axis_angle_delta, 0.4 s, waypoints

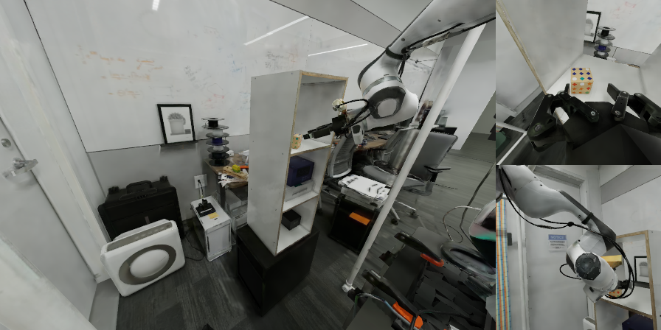R 631 -74 61, 81 42 -41, 47 -88 2, 88. Camera 170 515 216, 78 -48 -40, -52 -85 3

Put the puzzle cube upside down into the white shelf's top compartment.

position: -3.3 -0.1 1.6; rotation: 0.50 0.82 0.27 1.4
